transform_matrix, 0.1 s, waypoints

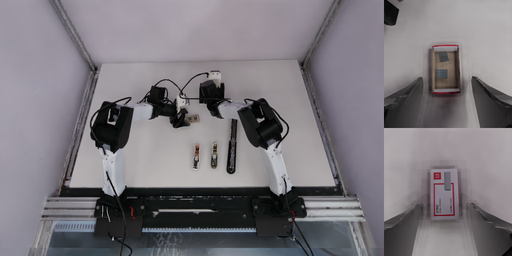R 534 -67 30, 87 -1 -49, -1 -100 0, 60. L 406 53 31, 13 -87 -47, -99 -14 -2, 60. Camera -167 -6 957, 49 3 -87, 0 -100 -3
right matrix: 0.494 -0.007 0.869 0.534 -0.002 -1.000 -0.006 -0.067 0.869 0.001 -0.494 0.030; gripper: 0.060
left matrix: 0.052 -0.990 0.133 0.406 -0.470 -0.142 -0.871 0.053 0.881 -0.017 -0.473 0.031; gripper: 0.060

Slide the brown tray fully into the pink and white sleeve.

right matrix: 0.482 0.006 0.876 0.538 -0.005 -1.000 0.010 -0.063 0.876 -0.009 -0.482 0.025
left matrix: 0.080 -0.988 0.130 0.406 -0.470 -0.153 -0.869 0.053 0.879 0.008 -0.476 0.023; gripper: 0.059
